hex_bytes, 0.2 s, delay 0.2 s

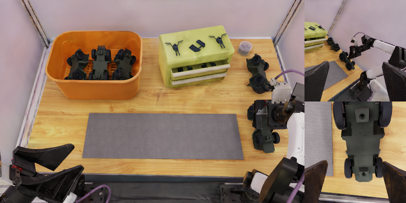R 409 851 412, -7 86 50, 100 6 4, 85. L -186 542 182, 64 -34 68, 48 -52 -71, 85. Camera 969, -1 86 51, 100 1 0

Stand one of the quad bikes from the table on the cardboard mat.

7FE7FA7FE8107FF7F4000800800800800800800000
